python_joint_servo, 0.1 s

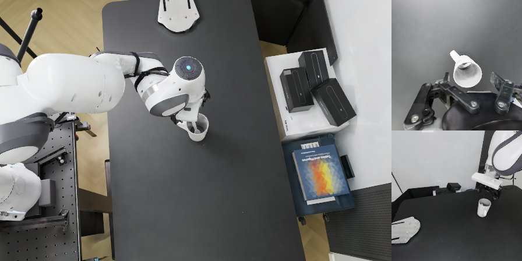R joints 11 36 5 -111 -5 147 80, 594 176 190, -1 1 -100, 87 50 0, 88. Camera 550 -195 1247, 5 28 -96, 99 -17 0
arm.servo_j([0.198, 0.632, 0.088, -1.935, -0.093, 2.569, 1.400])
arm.gripper.move(0.088)

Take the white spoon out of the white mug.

arm.servo_j([0.213, 0.641, 0.074, -1.916, -0.097, 2.562, 1.416])
